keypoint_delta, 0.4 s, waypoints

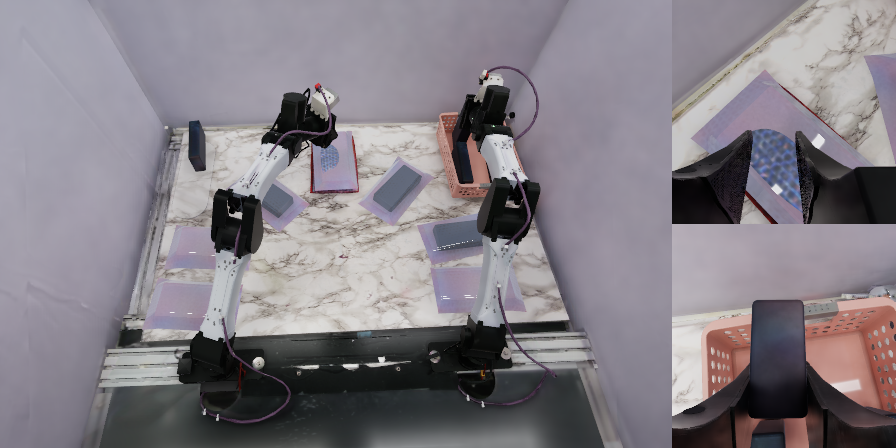R 425 828 850, 7 41 91, 100 0 -8, 34. L -7 814 773, 64 37 67, 73 -1 -69, 34. Camera 959, 1 87 49, 100 -1 0

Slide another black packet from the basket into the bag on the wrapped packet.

R499432481533486502466486508 L500500500503500497497499503
